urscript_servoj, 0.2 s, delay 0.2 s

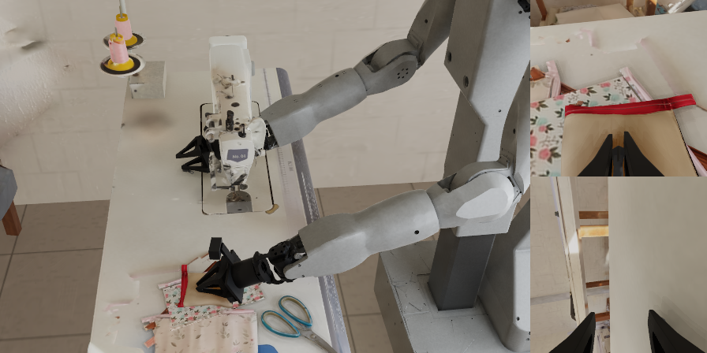R joints -27 -1 22 47 -106 14 3, 823 -87 33, 96 2 -28, -28 -1 -96, 41. L joints 22 20 -8 -53 13 12 17, 789 365 27, 87 -17 -46, -20 -98 -1, 9. Torso joints -240. Base. Camera 760 1349 1129, -9 -77 -63, -99 11 0
servoj([-0.4715, -0.0175, 0.3877, 0.8163, -1.8480, 0.2426, 0.0478]) # right
rq_move(140) # right
servoj([0.3903, 0.3524, -0.1381, -0.9322, 0.2340, 0.2023, 0.2995]) # left
rq_move(229) # left
set_torso([-0.240])
set_base([0.000, 0.000, 0.0000])

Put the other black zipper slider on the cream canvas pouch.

servoj([-0.4656, -0.0191, 0.3870, 0.8175, -1.8502, 0.2464, 0.0336]) # right
rq_move(135) # right
servoj([0.3917, 0.3500, -0.1403, -0.9322, 0.2323, 0.2045, 0.2998]) # left
rq_move(255) # left
set_base([0.000, 0.000, 0.0001])
